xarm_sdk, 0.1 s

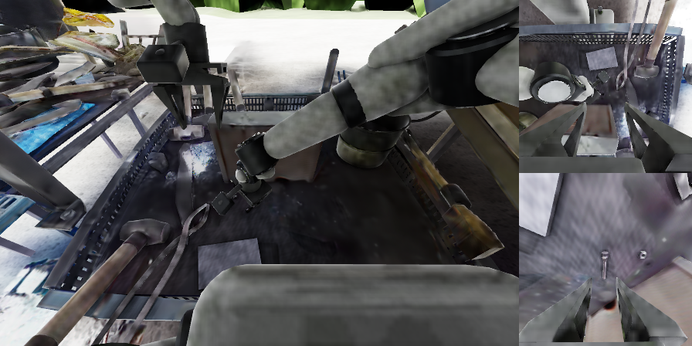R 386 84 520, 13 -6 -99, 76 65 6, 38. L 353 167 802, -27 0 -96, 0 100 0, 60. Base. Camera 66 60 977, 68 1 -73, 1 -100 -1
right.set_servo_cartesian([386.4, 83.9, 519.5, 176.5, 7.6, 130.0])
right.set_gripper_position(354)
left.set_servo_cartesian([353.1, 167.1, 802.3, -179.9, -15.5, 179.8])
left.set_gripper_position(567)
base.move(0.0, 0.0, 0.0)

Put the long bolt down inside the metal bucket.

right.set_servo_cartesian([386.8, 85.2, 514.0, 176.4, 7.5, 129.4])
right.set_gripper_position(362)
left.set_servo_cartesian([353.3, 167.4, 802.1, -179.9, -15.5, 179.9])
base.move(-0.1, 0.0, 0.0)
